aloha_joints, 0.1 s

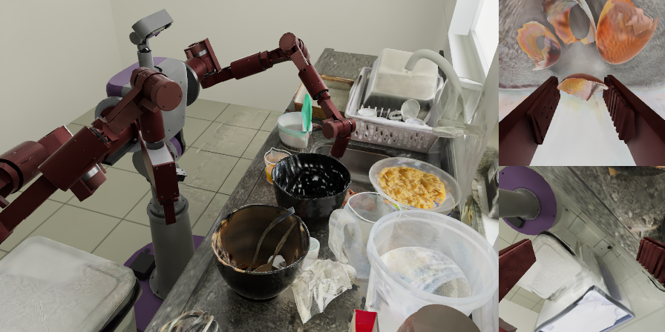R joints 34 27 9 -113 121 118 17, 281 -416 388, 2 -1 -100, 67 -74 2, 92. L joints -24 86 53 -70 -144 69 -37, 550 195 58, -21 4 -98, -1 -100 -4, 38. Camera 699 -1010 975, -28 78 -56, 94 34 0
[-0.415, 1.500, 0.922, -1.218, -2.508, 1.206, -0.638, 0.42, 0.591, 0.472, 0.152, -1.978, 2.112, 2.059, 0.288, 1.00]

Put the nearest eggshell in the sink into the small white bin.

[-0.480, 1.497, 0.890, -1.205, -2.534, 1.285, -0.640, 0.39, 0.591, 0.472, 0.152, -1.978, 2.112, 2.059, 0.288, 1.00]
